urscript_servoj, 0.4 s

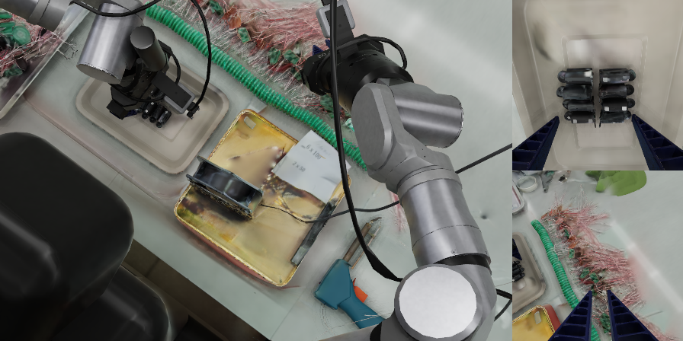R joints -97 -62 97 -87 54 -28 57, 518 -67 219, 35 61 -71, 87 -50 -1, 20. L joints -76 56 -95 -103 73 55 107, 328 169 18, 1 -7 -100, -100 -1 -1, 86. Camera 156 -201 1197, 14 10 -98, 58 -81 0
servoj([-1.6966, -1.0824, 1.7003, -1.5207, 0.9457, -0.4828, 0.9986]) # right
rq_move(207) # right
servoj([-1.3338, 0.9729, -1.6627, -1.7897, 1.2757, 0.9684, 1.8703]) # left
rq_move(43) # left

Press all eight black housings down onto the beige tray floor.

rq_move(208) # right
servoj([-1.3328, 0.9701, -1.6631, -1.7907, 1.2747, 0.9679, 1.8665]) # left
rq_move(65) # left
